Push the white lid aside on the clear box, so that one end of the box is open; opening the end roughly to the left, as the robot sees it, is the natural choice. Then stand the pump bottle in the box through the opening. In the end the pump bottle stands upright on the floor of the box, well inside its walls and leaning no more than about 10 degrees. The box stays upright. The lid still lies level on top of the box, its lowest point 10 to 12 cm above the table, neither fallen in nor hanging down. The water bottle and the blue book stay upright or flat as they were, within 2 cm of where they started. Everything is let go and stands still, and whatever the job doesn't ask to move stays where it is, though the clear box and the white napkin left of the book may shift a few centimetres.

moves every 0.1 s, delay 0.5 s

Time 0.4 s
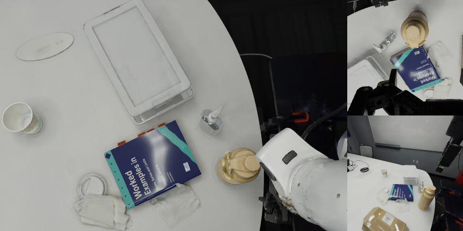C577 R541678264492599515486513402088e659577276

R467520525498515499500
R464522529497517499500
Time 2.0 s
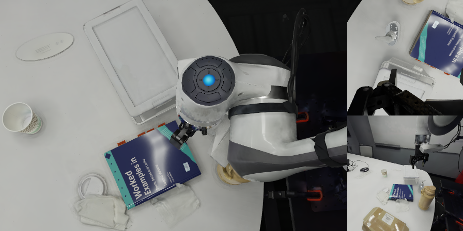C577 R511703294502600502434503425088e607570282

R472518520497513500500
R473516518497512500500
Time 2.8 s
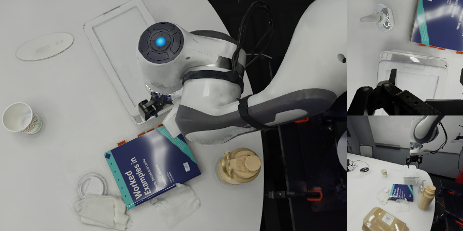C577 R497714307504600497418501443088e588578290

R490504507499506500500
R490504507498506500500
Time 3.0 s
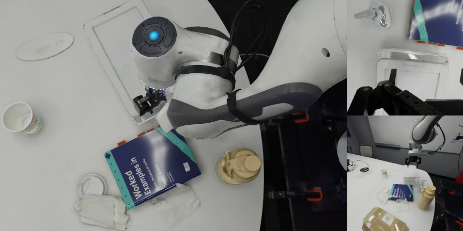C577 R495716309504600496416501446088e585579291

R492503506498505500500
R494502505499504500500
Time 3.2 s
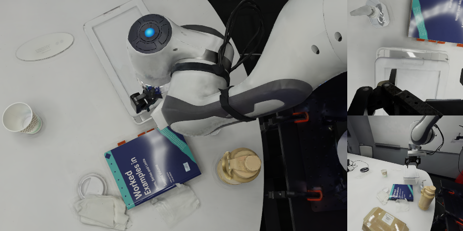C577 R493717310503600495414501448088e583581292

R496501503499503499500
R497500502
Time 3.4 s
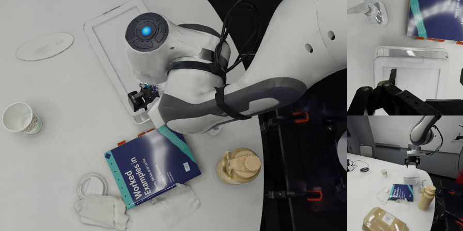C577 R492718311503600495414501449088e583581292

R498499501
R498498501
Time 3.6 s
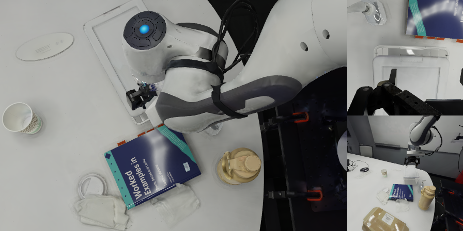C577 R491719312503600495413500451088e582582293

hold
hold
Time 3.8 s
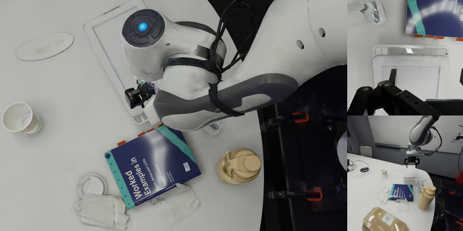C577 R491719312503600495413500452088e581582293

hold
hold
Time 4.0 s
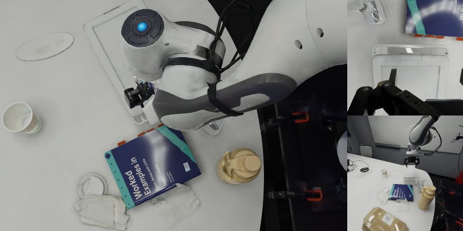C577 R490719312503600494412500452088e581582293

hold
hold
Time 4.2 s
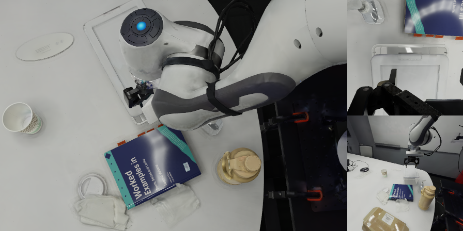C577 R490719312503600494412500453088e581583293

hold
R502507499498500499500
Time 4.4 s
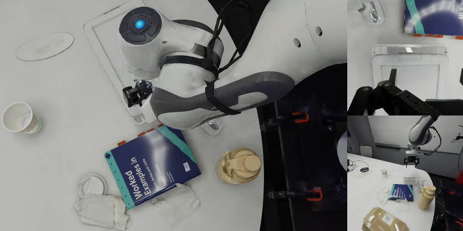C577 R490719312504600494412500453088e581583293

R504513498496500498500
R507527497491499496500
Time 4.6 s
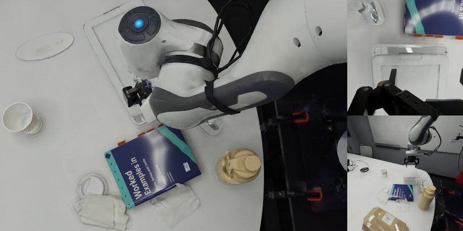C577 R490719312504600494412500453088e581583293

R509538496487498494500
R508539497487497494500
R506543496486497493500
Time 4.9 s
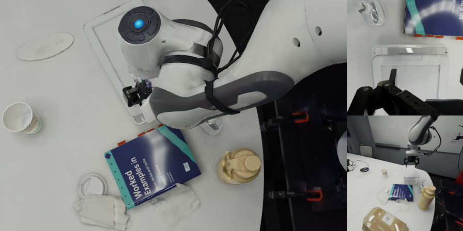C577 R490719312504600493411501454088e580583293

R505545495485497493500
R502538494486497494500
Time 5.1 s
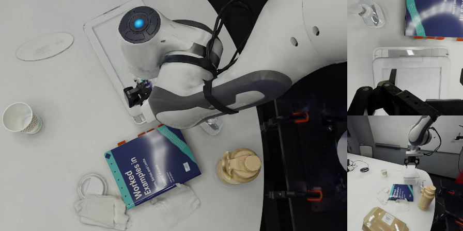C577 R492723311507599489411501455088e578584295

R500535495489497496500
R498532496491498498500
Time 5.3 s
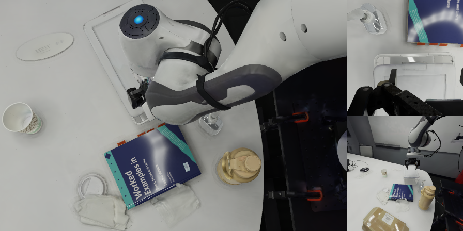C577 R494727311510598484411501455088e576587297

R497534497494498500500
R496536498496498501500
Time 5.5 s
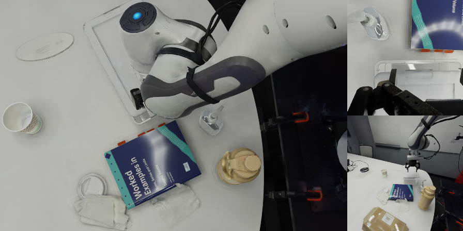C577 R496735311515596476411502454088e571592301

R495534500498498501500
R493530501499498502500
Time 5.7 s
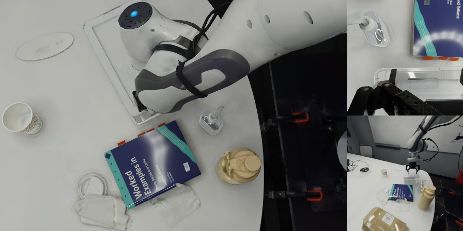C577 R497740310518594471411502454088e568596303

R492523503500498503500
R491518505500498503500
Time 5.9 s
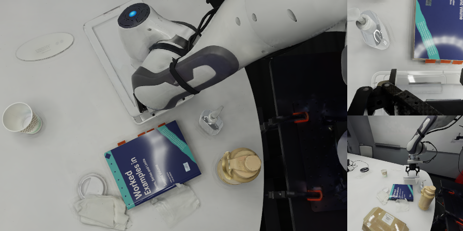C577 R498745310519593468411502454088e566599305

R492512505500498503500
R492508506500498503500
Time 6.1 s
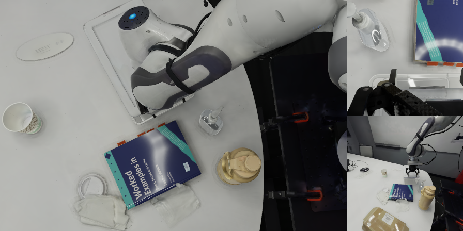C577 R498749310520592467411503454088e564602306

R494505505500498503500
R496503504501498503500
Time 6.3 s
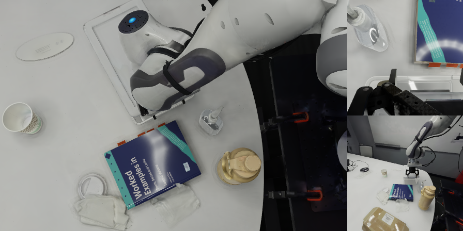C577 R497753310520592467411503454088e562605307

R497503503501499503500
R498503502501499503500
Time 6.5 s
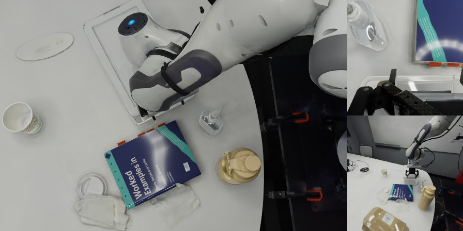C577 R497755310520592466412503453088e561606308

R498503502501498503500
R499502501
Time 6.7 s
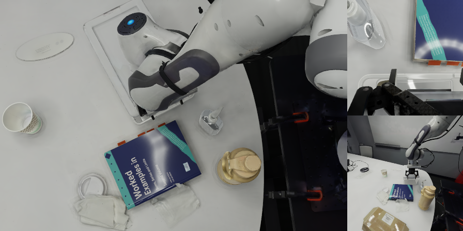C577 R496755311520592466412502453088e561607308

hold
hold
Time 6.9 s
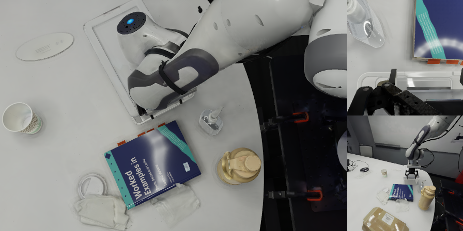C577 R496755311520592466411502453088e561607308

R502500499
R500501503
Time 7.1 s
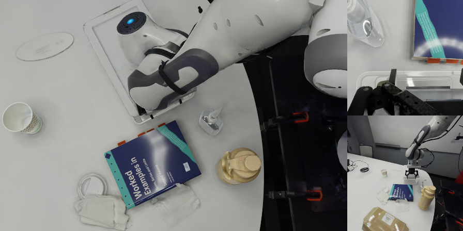C577 R495756311519592467412501453088e561608308

R498502508
R494503515
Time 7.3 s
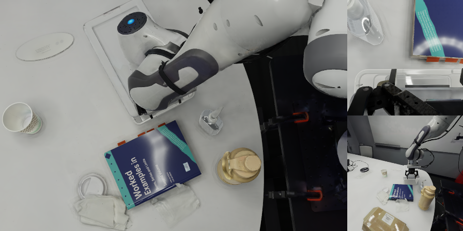C577 R495756312518593467412500452088e561608308

R489503521
R483503530
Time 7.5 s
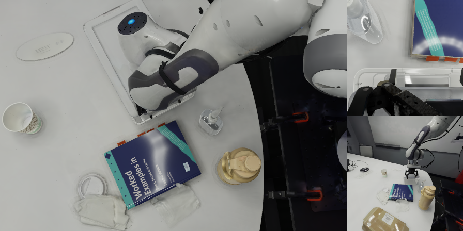C577 R495756312518593467412500452088e561608308

R481502534
R485502528
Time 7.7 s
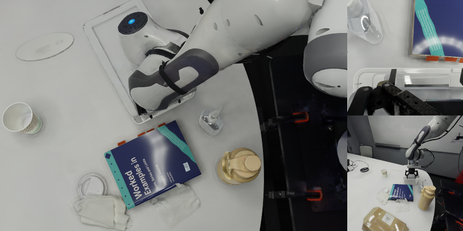C577 R495756312518593467412500452088e561608308

R486501526
R488501522500499497500
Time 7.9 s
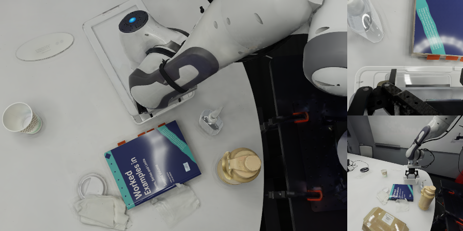C577 R494756314517593467412499453088e561608309

R489501521500499497500
R490501519500499497500
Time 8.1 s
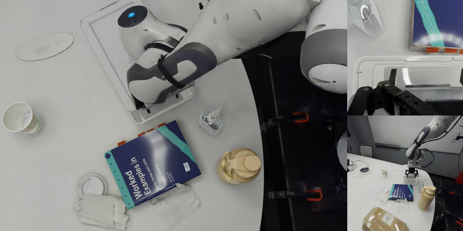C577 R492757318516593467412498453088e560610311

R493501516500499497500
R494500514500498497500
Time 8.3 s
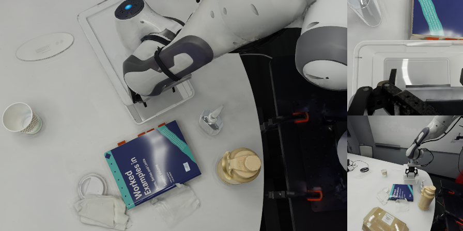C577 R489757322515593467412498453088e560612312

R495500513500498497500
R495500513500498497500
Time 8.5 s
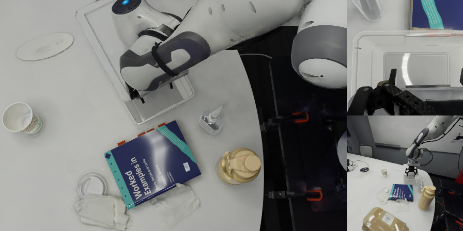C577 R488757324515593467412498453088e559614313

R495499514500499497500
R496499513500499497500
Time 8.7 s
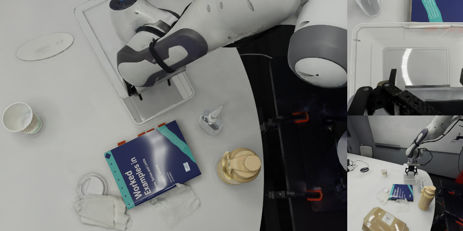C577 R487757326515593467411497454088e559615314

R498499511500499497500
R499500508501498496500
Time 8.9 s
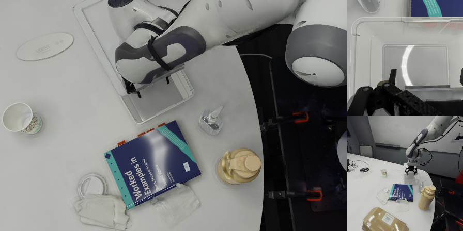C577 R486757327515593467412497453088e559616314

R500500506501498496500
R501500504501498497500
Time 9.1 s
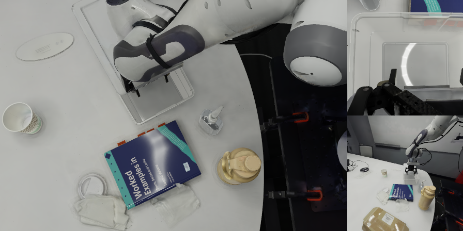C577 R485757328515593466412497453088e559617315

R501499504501499497500
R501499504501499497500
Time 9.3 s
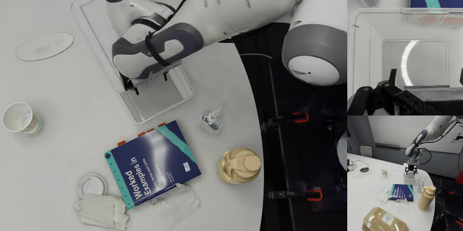C577 R485757330515593466411497454088e559618315

R500499503501499497500
R500499502
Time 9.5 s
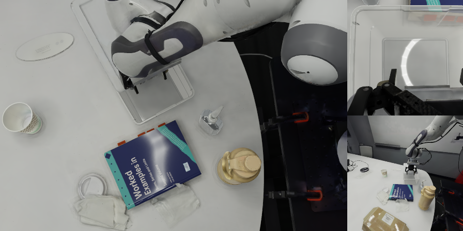C577 R485757330515593466412497453088e558618315

hold
hold
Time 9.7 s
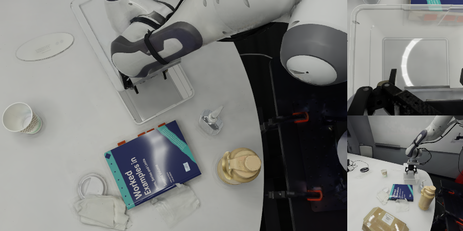C577 R485757330516593466412498453088e558618315

hold
hold
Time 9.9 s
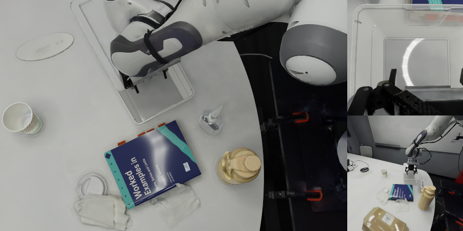C577 R485757331517593467412499452088e558619315

hold
hold
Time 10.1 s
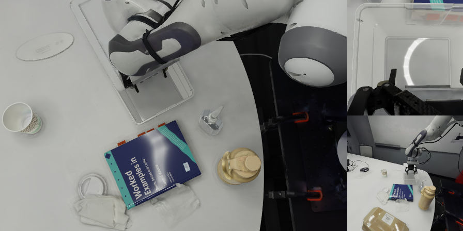C577 R485757331518593467413500452088e558619315

R502496499500498501500
R503492498500495501500
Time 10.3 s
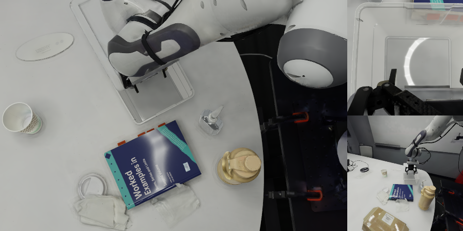C577 R485757331518593467412500452088e557619315

R507480495500488503500
R510469491500482505500
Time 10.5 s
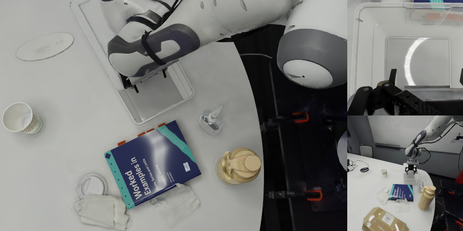C577 R485757331518593467412500452088e557619315

R515458487500476507500
R521451483500474507500
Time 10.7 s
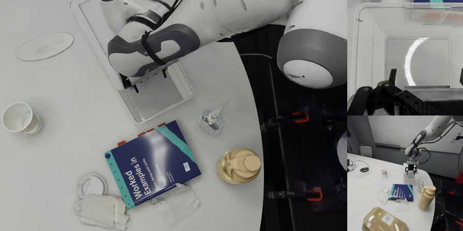C577 R485757331518593467412500452088e557619315

R527450481500472507500
R530452480500471508500
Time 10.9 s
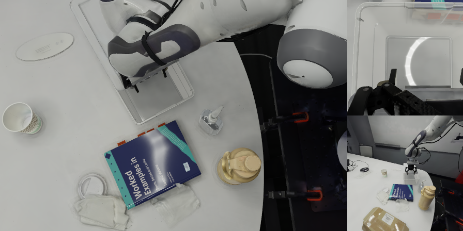C577 R485757331519593469414501450088e558619314

R533458479500471508500
R534463479500472509500
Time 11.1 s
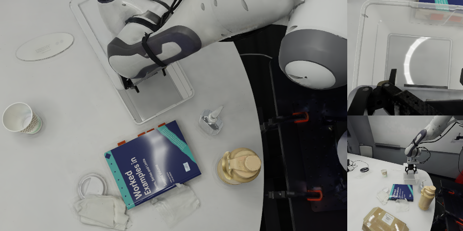C577 R485752331520594472421499439088e559615313

R531472482500476508500
R527478484500480508500
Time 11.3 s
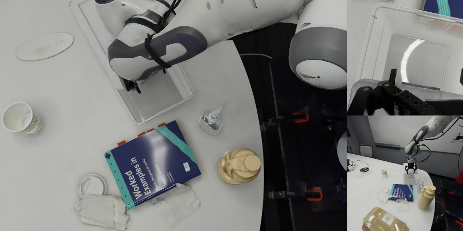C577 R487745329521594475430497429088e562609311

R526482486500479508500
R525483487500477509500
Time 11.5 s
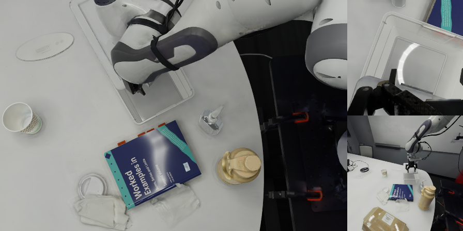C577 R490740327522595478440495420088e565603309

R526484486500474509500
R528483485500473510500
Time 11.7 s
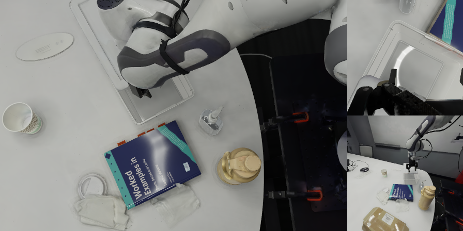C577 R493737325522595480448494415088e567599308

R529483483500472510500
R531483483500471510500
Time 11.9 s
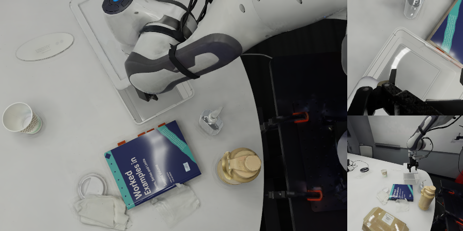C577 R496734323522596483458493409088e570595306

R532485483501470510500
R533486483501470510500
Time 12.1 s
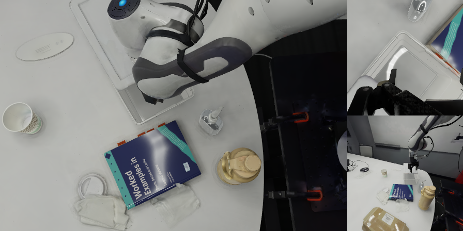C577 R499733321521597485469492405088e573592305

R535488482501471511500
R536489482501471511500
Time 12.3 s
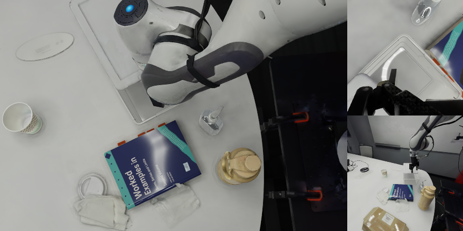C577 R502732319520597488482491402088e576589303

R537490483501470511500
R537490483501470510500
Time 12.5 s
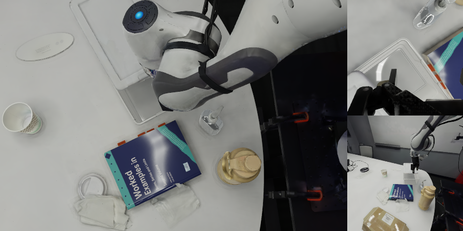C577 R505731317518598490496491400088e579586301

R535489484502471510500
R532489486502474509500
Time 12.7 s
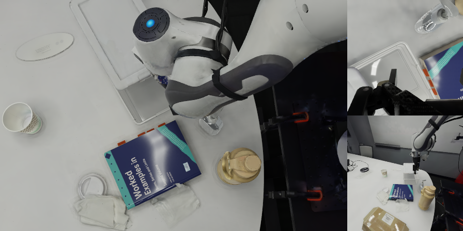C577 R509730314516598493510491401088e582583300

R527490489502478508500
R524490491502481508500
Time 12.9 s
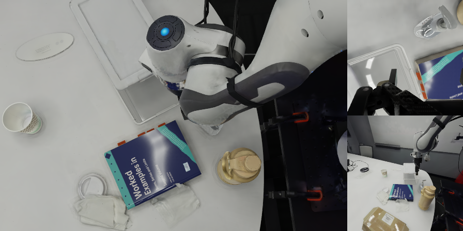C577 R512730313513599494521491403088e585581298

R520491494502484507500
R517492495501486507500
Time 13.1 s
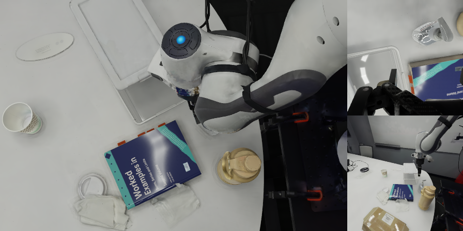C577 R516730310511599496534492406088e588579296

R515492496501487506500
R514492496501488506500
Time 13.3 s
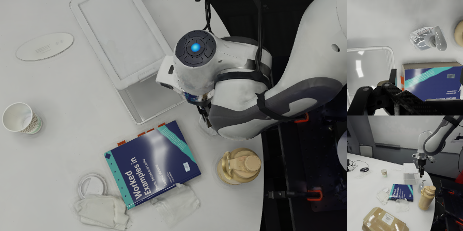C577 R520729308509600497544493411088e591577294

R513492495501489506500
R513493495501490506500
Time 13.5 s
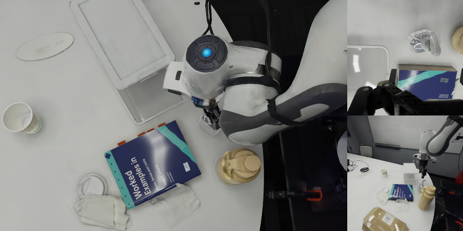C577 R523729306507600498552495415088e593576293

R510493496501492506500
R508493498501495505500
